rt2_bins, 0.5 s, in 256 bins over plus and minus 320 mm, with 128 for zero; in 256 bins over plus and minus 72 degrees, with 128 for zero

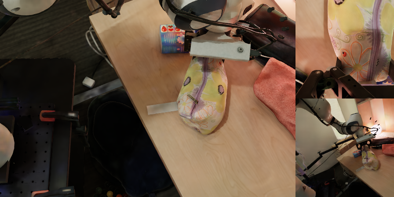R 572 218 91, 1 0 -100, -99 17 -1, 71. Camera 380 -359 988, 2 46 -89, 100 -5 0

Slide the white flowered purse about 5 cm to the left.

0 128 130 127 128 128 128 164
